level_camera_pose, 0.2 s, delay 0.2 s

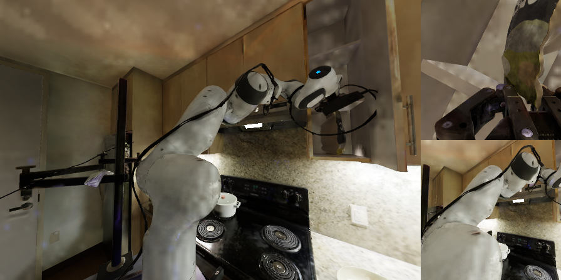R 715 -194 681, 75 29 59, -65 45 61, 17. Camera 685, 0 -4 100, 100 2 0
R679451420575529559435545561017

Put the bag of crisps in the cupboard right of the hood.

R684455421577530557436544563016
